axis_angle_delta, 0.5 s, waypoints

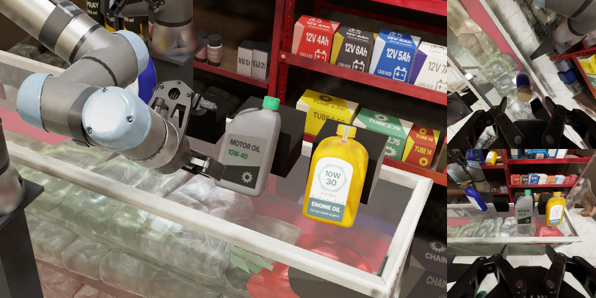R 451 -327 229, 0 67 -74, 100 0 0, 87. L 83 65 232, 0 0 -100, 55 83 0, 88. Camera 838 -1043 894, -33 72 -61, 90 44 3

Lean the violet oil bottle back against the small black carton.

right position: 0.0 0.0 0.0; gripper: 8.7
left position: 0.1 -0.2 -3.8; rotation: -0.81 0.52 0.27 1.4
